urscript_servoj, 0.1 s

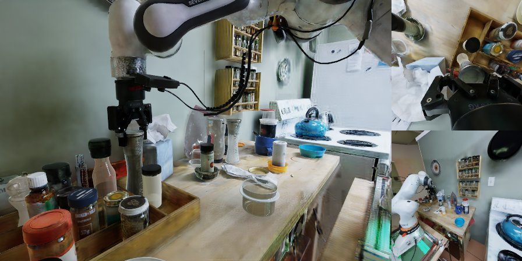R joints 19 42 28 -75 -20 112 27, 572 459 169, 0 0 -100, -37 93 0, 79. Camera 79 723 301, 68 -70 -19, -72 -70 0
servoj([0.3327, 0.7279, 0.4902, -1.3083, -0.3507, 1.9629, 0.4651])
rq_move(23)

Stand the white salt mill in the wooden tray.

servoj([0.3318, 0.7241, 0.4909, -1.3110, -0.3496, 1.9676, 0.4656])
rq_move(25)
